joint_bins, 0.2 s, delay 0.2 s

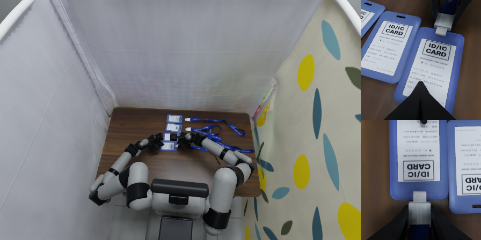R joints -34 29 -61 -99 -3 37 -50, 409 35 18, -3 46 -89, 100 8 1, 24. L joints 14 55 -7 -122 9 16 -49, 404 145 16, 29 -71 -64, -93 -36 -2, 0. Camera -152 -5 1264, 52 4 -85, 10 -99 2

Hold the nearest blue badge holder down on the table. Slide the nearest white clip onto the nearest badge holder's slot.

124 131 128 121 131 132 126 118 129 133 134 117 135 138 127 0
